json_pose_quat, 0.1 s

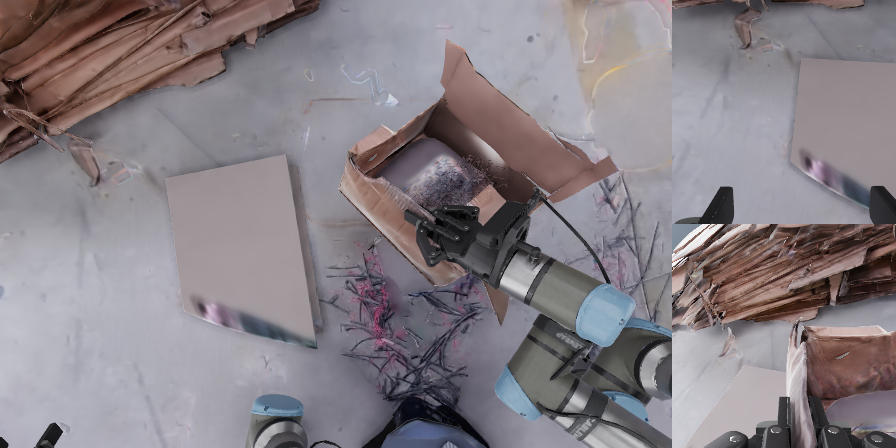R 506 -100 397, 65 60 -47, 38 -79 -48, 15. L 351 538 540, 45 -2 -89, 1 -100 2, 88. Camera 511 -35 1110, 2 9 -100, -27 -96 -10
{"right": {"position": [0.506, -0.100, 0.397], "rotation": [0.314, -0.854, -0.074, -0.409], "gripper": 0.015}, "left": {"position": [0.351, 0.538, 0.540], "rotation": [0.010, 0.973, 0.006, 0.231], "gripper": 0.088}}

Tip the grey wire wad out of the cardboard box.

{"right": {"position": [0.506, -0.098, 0.402], "rotation": [0.311, -0.854, -0.068, -0.412], "gripper": 0.000}, "left": {"position": [0.350, 0.539, 0.542]}}
